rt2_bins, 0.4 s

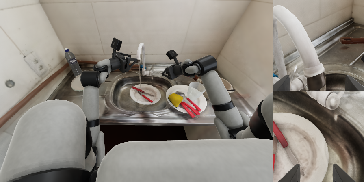R 578 -123 144, 64 42 -65, 55 -84 1, 29. L 569 75 248, 61 -78 -10, -79 -62 0, 48. Base. Camera 64 62 523, 70 -1 -72, -2 -100 -1

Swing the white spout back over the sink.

0 128 128 128 128 128 128 169 122 135 131 128 128 127 118 128 128 128
